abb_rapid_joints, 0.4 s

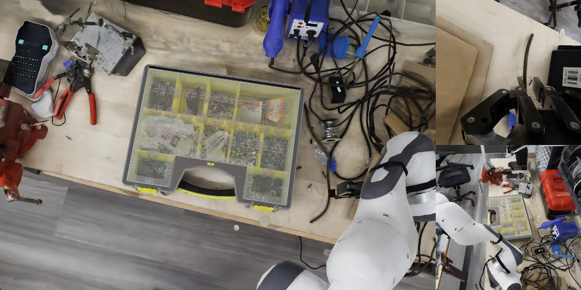R joints -12 49 -21 -86 42 96 -62, 550 -182 45, -19 61 -77, -12 76 63, 21. Camera 359 89 1247, 20 5 -98, 23 -97 0
MoveAbsJ [-12.5,49.2,-21.4,-86.4,42.3,96.3,-62.0], vmax, fine, tool0;
g_MoveTo 20.5;

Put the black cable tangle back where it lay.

MoveAbsJ [-13.5,50.7,-19.6,-86.5,42.6,96.5,-62.7], vmax, fine, tool0;
g_MoveTo 18.2;
